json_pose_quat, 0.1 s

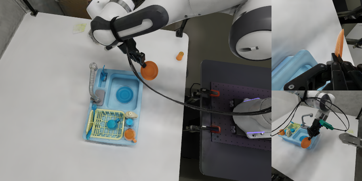R 527 -175 193, -61 24 -75, -62 44 65, 3. Camera 513 174 829, 5 -31 -95, -99 -15 0
{"arm": {"position": [0.527, -0.175, 0.193], "rotation": [0.225, 0.456, -0.818, -0.270], "gripper": 0.003}}

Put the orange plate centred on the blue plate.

{"arm": {"position": [0.565, -0.140, 0.182], "rotation": [0.174, 0.395, -0.857, -0.283], "gripper": 0.000}}
